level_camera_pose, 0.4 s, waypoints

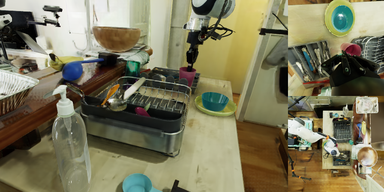R 227 251 832, -8 99 -14, -48 -16 -86, 3. Camera 407, 2 43 90, 100 -4 0
R557563458492599486452484414003

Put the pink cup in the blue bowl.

R586565445493599485456484412000
